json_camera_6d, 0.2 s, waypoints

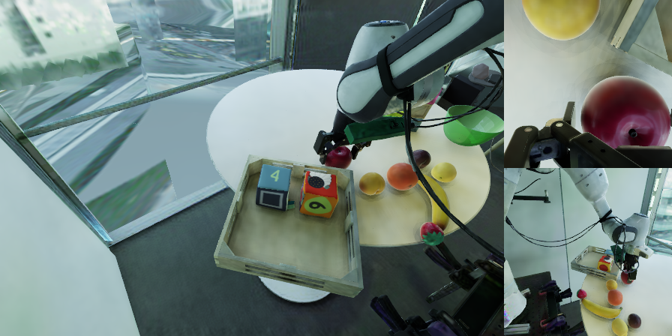R 241 -22 691, 0 71 71, -97 16 -16, 88. Camera 518, 0 -69 -72
{"arm": {"position": [0.241, -0.022, 0.691], "rotation": [0.227, 0.688, -0.689, -0.974, 0.162, -0.159], "gripper": 0.088}}

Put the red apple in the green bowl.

{"arm": {"position": [0.241, -0.024, 0.691], "rotation": [0.255, 0.692, -0.676, -0.967, 0.180, -0.181], "gripper": 0.088}}
